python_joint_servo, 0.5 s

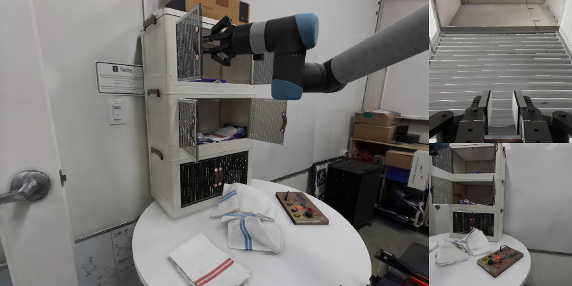R joints -191 -78 98 -200 -56 90, 704 139 678, 92 39 0, 0 0 -100, 20. Camera 130 501 538, 80 -55 -23, -57 -82 1
arm.servo_j([-3.339, -1.353, 1.713, -3.499, -0.970, 1.573])
arm.gripper.move(0.020)

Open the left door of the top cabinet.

arm.servo_j([-3.319, -1.354, 1.713, -3.499, -0.991, 1.572])
arm.gripper.move(0.019)
